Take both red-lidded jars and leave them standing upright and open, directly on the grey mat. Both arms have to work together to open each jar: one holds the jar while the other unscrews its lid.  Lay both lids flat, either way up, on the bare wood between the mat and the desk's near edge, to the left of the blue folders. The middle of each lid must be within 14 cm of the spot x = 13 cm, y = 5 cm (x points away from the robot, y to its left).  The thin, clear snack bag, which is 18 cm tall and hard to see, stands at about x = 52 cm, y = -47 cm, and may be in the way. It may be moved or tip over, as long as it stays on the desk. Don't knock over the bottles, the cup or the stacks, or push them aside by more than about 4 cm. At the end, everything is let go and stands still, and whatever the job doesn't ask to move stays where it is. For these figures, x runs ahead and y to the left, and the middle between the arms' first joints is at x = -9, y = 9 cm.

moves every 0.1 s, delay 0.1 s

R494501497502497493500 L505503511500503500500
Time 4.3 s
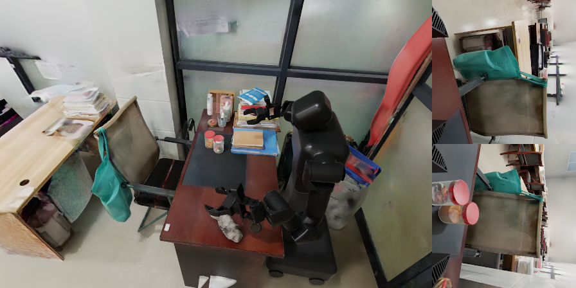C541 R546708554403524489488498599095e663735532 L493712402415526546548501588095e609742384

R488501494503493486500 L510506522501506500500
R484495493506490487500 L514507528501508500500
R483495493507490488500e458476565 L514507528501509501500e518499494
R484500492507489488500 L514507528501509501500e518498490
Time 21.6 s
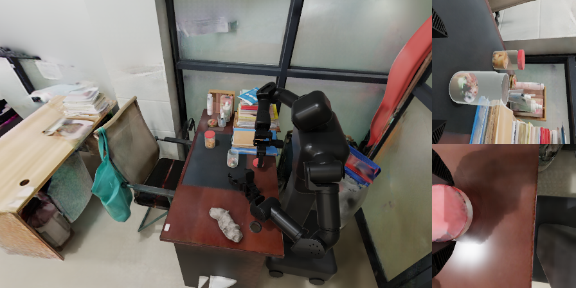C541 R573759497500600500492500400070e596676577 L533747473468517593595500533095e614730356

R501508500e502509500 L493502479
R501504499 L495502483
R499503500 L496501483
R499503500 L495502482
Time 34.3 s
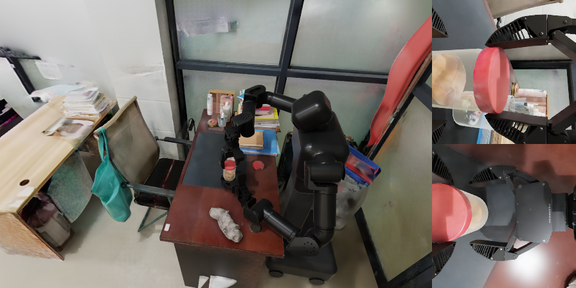C541 R524738472501600500406501467072e566663541 L523751475467518593594500533095e608733362

R499505500 L498501506
R499505500 L498502506
R499505500 L498501506
R499503500 L499501504500500501461
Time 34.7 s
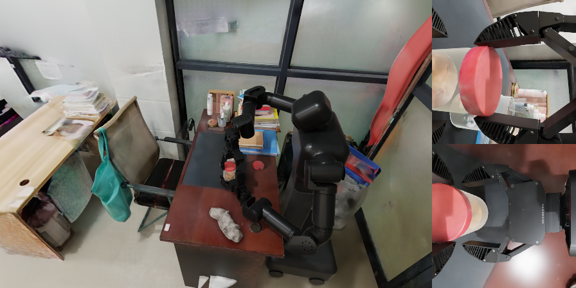C541 R524740472501600500406501467072e565664541 L522751477467518593594500533095e607734363

L500501502500500501461
L500501501500500500465
L500500501500500500478
L500499501500500500488
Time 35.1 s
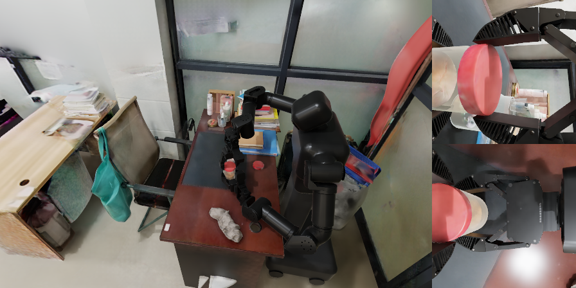C541 R524740472500600500406500467072e566664541 L522752477467518593594501533068e607734364

L500499501500500500488
L500500501500500500488
L500500500
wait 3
R500500500500494500490
R500500500500488500490
R500500500500480500490
R500500500500475500490
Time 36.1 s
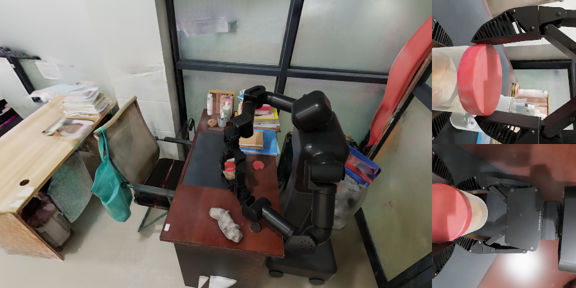C541 R524740472500600500413500451072e566664543 L522752477467518593594501533068e607734364

R500500500500474501490
R500500500500474501490
R500500500500474500490
R500500501500475500490
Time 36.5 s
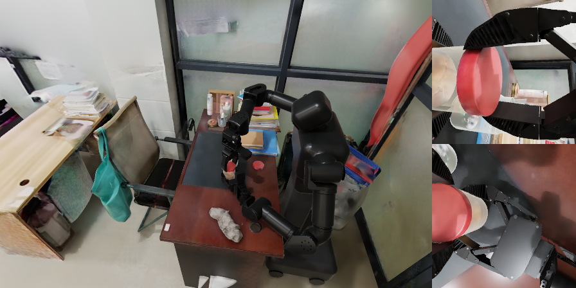C541 R524740472500600500438500422072e567663545 L522752477467518593594501533068e607734364

R500500500500474500490e500507500
R500500500500474500490e498508497
R499500499500475499490
R499500500500475500490
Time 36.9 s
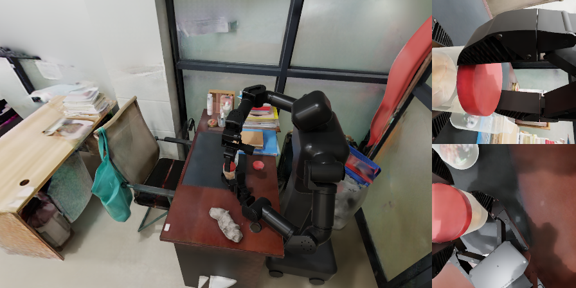C541 R524740472500600500472500404072e567664544 L522752478467518593594501533068e607734364

R499500500500475500490
R499500499500475500490
R498500499500474500490
R498500499500474500490e494509482
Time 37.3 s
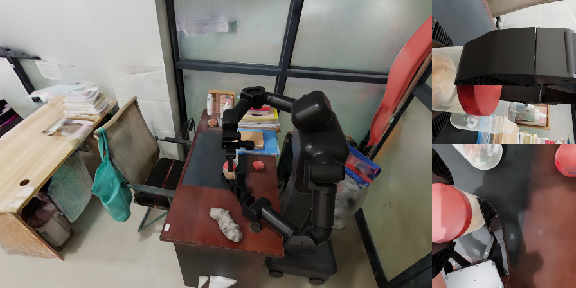C541 R524740472500600500511500401072e565665539 L522752478467518593594501533068e607734364

R498498499500478500490e495509484
R499497498499481500490
R499493498499486500490
R499490499499490500490
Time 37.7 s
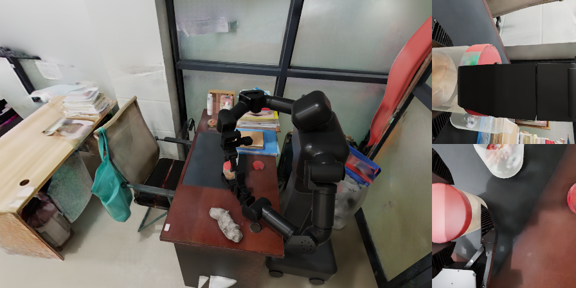C541 R524739472500600500539500408072e563666533 L522752478467518593594501533068e607734364

R499489499500495500490
R499489498
R499493498
R499497499
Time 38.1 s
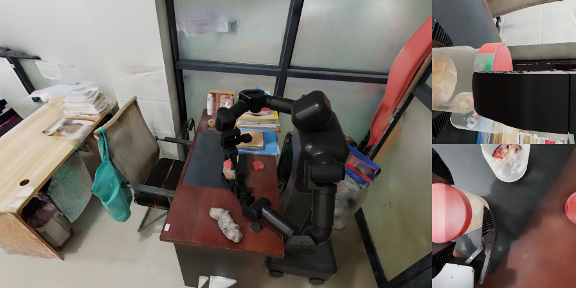C541 R524736472500600500543500410072e562664532 L522752478467518593594501533068e607734364

hold
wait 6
R514494499
R527489498
R533487498
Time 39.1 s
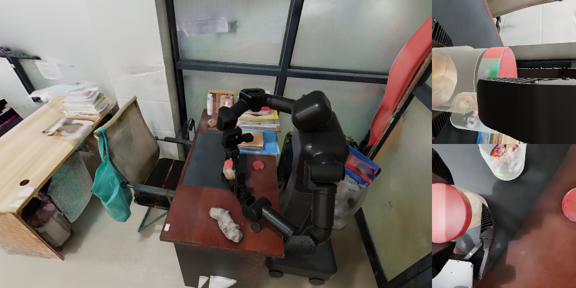C541 R531733471500600500542500409072e564662536 L522752478467518593594501533068e607734364

R534495498 L500500500500500500514
R536503498 L500500500500500500513
R538506498e507510519 L500500500500500500511
R524504499e504509512 L500500500500500500505
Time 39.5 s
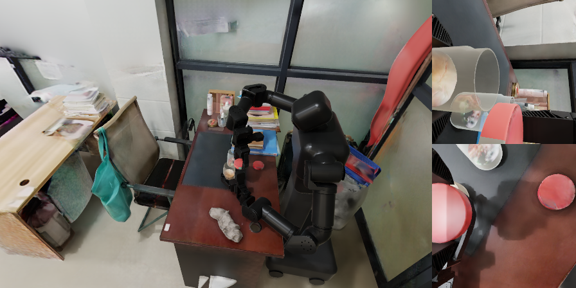C541 R543733470500600501542501409072e566662542 L522752478467518593594501533079e607734364

R523509497 L500500500500500500515
R527514497 L500500500500500500514
R535519497 L500500500500500500512
R522512498 L500500500500500500506
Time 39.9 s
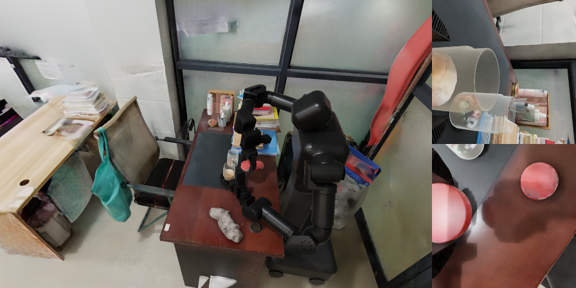C541 R553738469499600501542501409072e568665546 L522752478467518593594501533093e607733363

R518516499 L504497488
R519524499 L509495475
R526530499 L511494469
R516518499 L508497481
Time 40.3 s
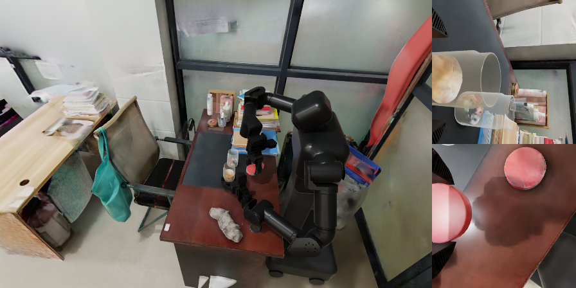C541 R560746468499600501542501409072e568670548 L525750470467518593594501533095e610731358

R515519499 L507495482
R515527498 L510490476
R521532499e505528503 L510490472
R515520499e505521503 L508494482
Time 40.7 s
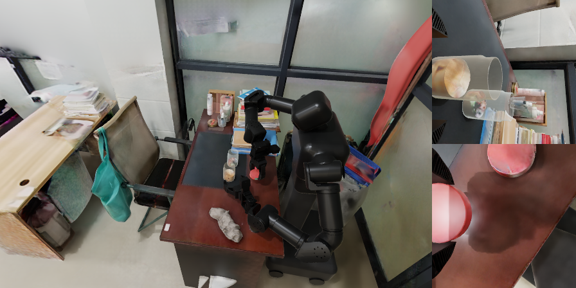C541 R566756468499600501543501410072e569676548 L528747461467518593594501533095e614726351

R508511499 L506491487e511492492
R501508500 L506487488e510492492
R501508500 L504487488500499500500
R501507500 L504491490
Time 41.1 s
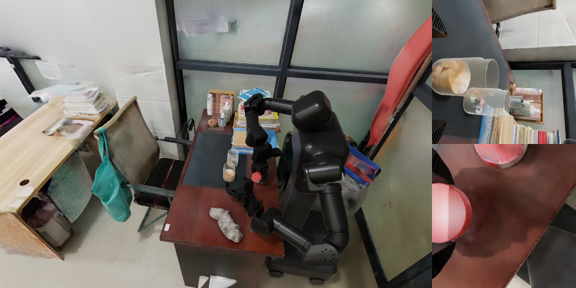C541 R567759468500600500543501410072e570681548 L530743456467518593594501534095e618722347

R500505500 L504492492
R501504500 L503494493
R501504499 L502495495
R501504499 L502495496
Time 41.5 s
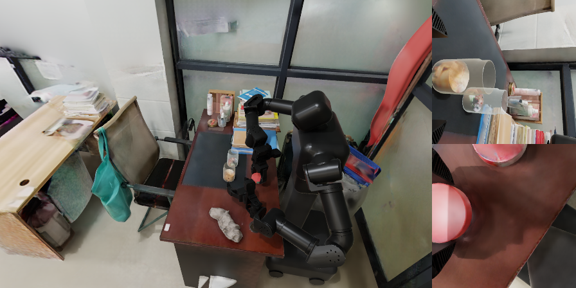C541 R567761468500600501543501410072e570682548 L531740453466518592594501534095e620719345

R501503500 L502495497
R500504500 L501497498
R500506500
R501505500
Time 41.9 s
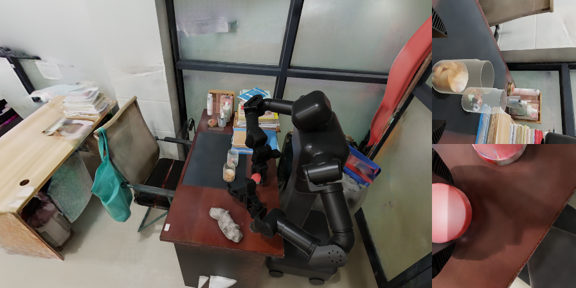C541 R567762468500600500543501410072e570682548 L531739452466518592594501534095e620718344

R502503499499499500524
R501501499499499500524
R501501500500500500521
R501501500500500500512
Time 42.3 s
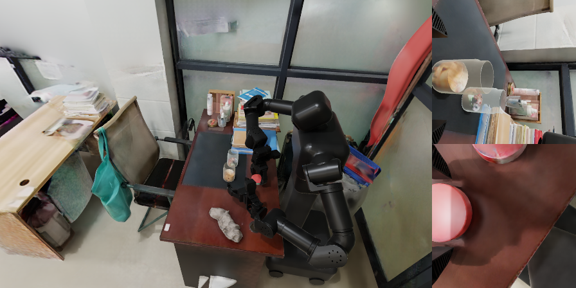C541 R567763468500600500543500410090e570683548 L531739452466518592594501534095e620718344

R501501500500500500505
hold
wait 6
R499476500
R498453500
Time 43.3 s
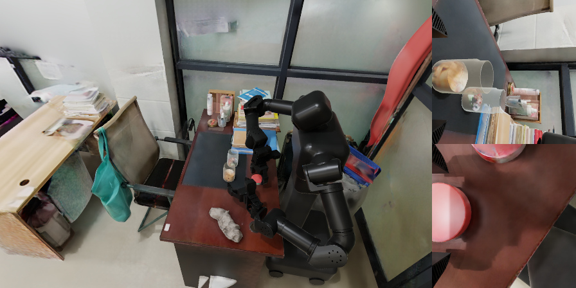C541 R569761468501600501543500410093e570680548 L531739452466518593594501534095e620718344

R492440499
R493441500
R495464499
R496488499
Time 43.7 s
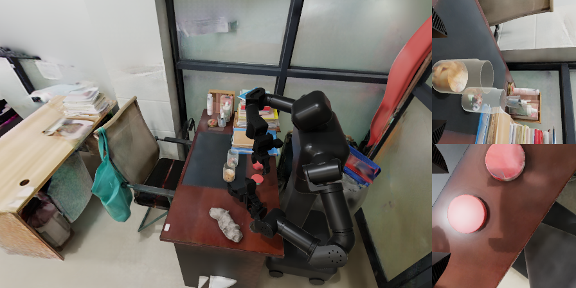C541 R566740468500600500543500410093e570671550 L531739452466518593594501534095e620718344

hold
hold
hold
hold
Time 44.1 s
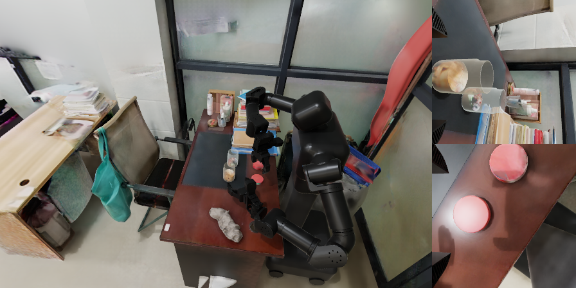C541 R566740468500600500543500410093e570670550 L531739452466518593594501534095e620718344

hold
hold
hold
hold
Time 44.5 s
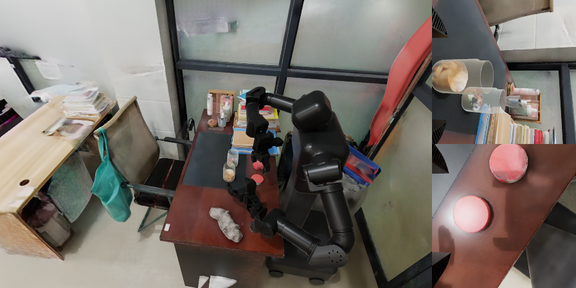C541 R566740468500600500543500410093e570670550 L531739452466518593594501534095e620718344

hold
hold
hold
hold
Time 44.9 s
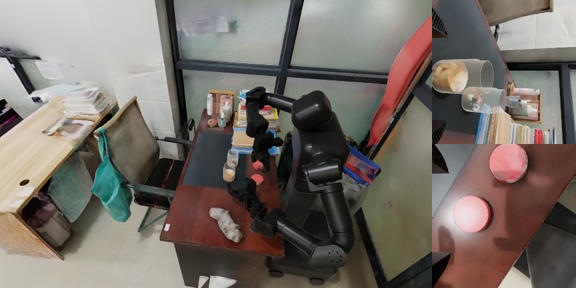C541 R566740468500600500543500410093e570670550 L531739452466518593594501534095e620718344

done
